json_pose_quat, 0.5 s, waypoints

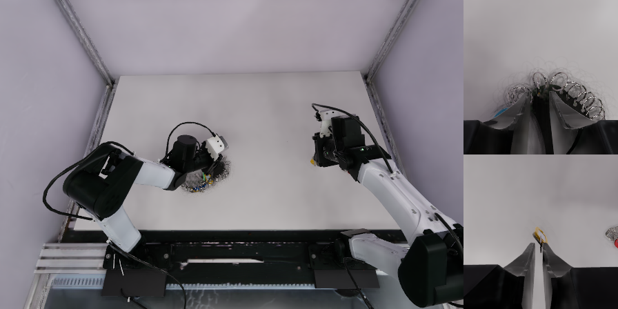R 286 -254 129, 62 14 -77, 21 -98 0, 3. L 328 70 37, 52 -70 -48, -84 -53 -14, 17. Camera -115 -1 853, 49 3 -87, 0 -100 -3
{"right": {"position": [0.286, -0.254, 0.129], "rotation": [0.038, -0.935, -0.100, -0.337], "gripper": 0.003}, "left": {"position": [0.328, 0.070, 0.037], "rotation": [0.190, 0.736, -0.447, 0.471], "gripper": 0.017}}

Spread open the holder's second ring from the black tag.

{"right": {"position": [0.286, -0.254, 0.128], "gripper": 0.000}, "left": {"position": [0.334, 0.066, 0.034], "rotation": [0.183, 0.740, -0.439, 0.476], "gripper": 0.009}}
